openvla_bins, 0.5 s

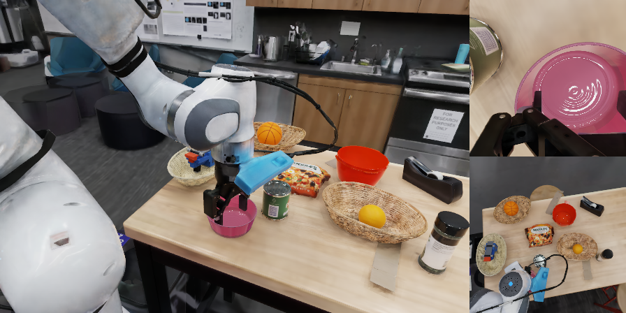R -8 140 678, -1 87 49, -68 35 -64, 78. Camera 482, 2 -87 -49

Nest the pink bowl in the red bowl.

128 128 127 128 128 128 255
